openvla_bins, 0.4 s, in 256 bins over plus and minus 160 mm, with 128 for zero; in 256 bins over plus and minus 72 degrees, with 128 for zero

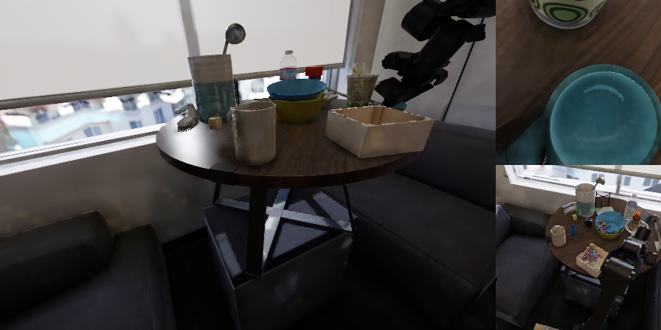R 403 -168 554, -3 51 86, 89 -38 26, 55. Camera 175, -6 -88 -47

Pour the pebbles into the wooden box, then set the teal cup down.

128 130 129 128 128 129 127
